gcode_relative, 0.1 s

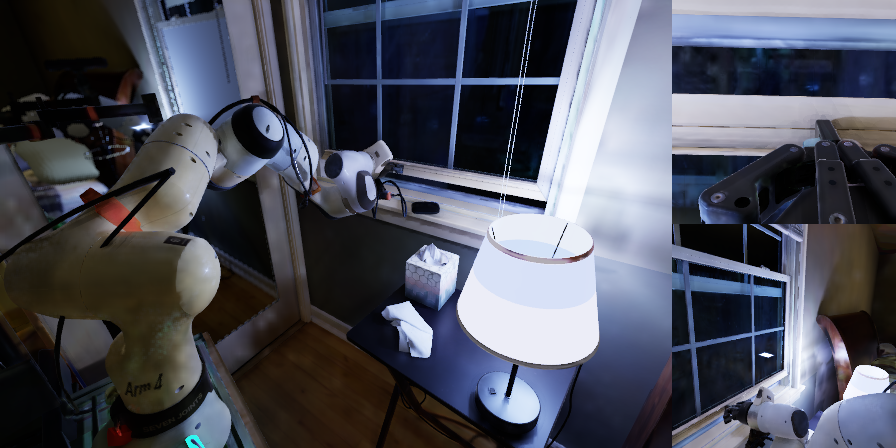R 841 345 312, 93 21 -29, -23 97 -2, 0. Camera 38 -446 686, 49 74 -46, 81 -58 -7

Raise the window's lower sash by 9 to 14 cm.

G91 G1 X0.2 Y0.2 Z3.7 A0.2 B-0.2 C0.1 S0.0
